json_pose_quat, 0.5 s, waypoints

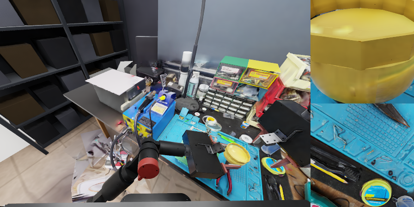R 265 -353 193, 0 0 -100, 100 -2 0, 70. L 274 -262 147, -2 -98 -21, -100 2 0, 65. Base. Camera 107 3 530, 77 -1 -64, -1 -100 0
{"right": {"position": [0.265, -0.353, 0.193], "rotation": [0.000, 0.715, 0.699, 0.000], "gripper": 0.070}, "left": {"position": [0.274, -0.262, 0.147], "rotation": [0.449, 0.545, -0.556, 0.437], "gripper": 0.065}, "base": [0.000, 0.000, 0.000]}

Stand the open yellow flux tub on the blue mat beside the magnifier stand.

{"right": {"position": [0.267, -0.303, 0.227], "rotation": [0.002, 0.807, 0.591, 0.001]}, "left": {"position": [0.274, -0.262, 0.146], "rotation": [0.448, 0.547, -0.553, 0.440], "gripper": 0.024}}
